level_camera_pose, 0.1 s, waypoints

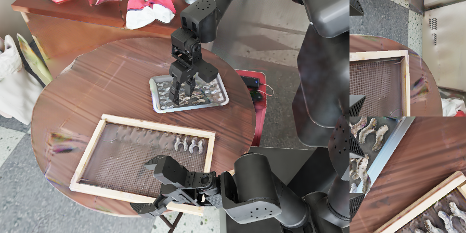R 28 777 687, -1 100 1, -73 0 -68, 55. L -107 713 308, -78 59 21, 25 -2 97, 108. Camera 846, 0 79 61, 100 0 0
R507694422499600501427500432055 L473678327422559521525498597108

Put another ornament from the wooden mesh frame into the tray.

R511695432500600500416500445044
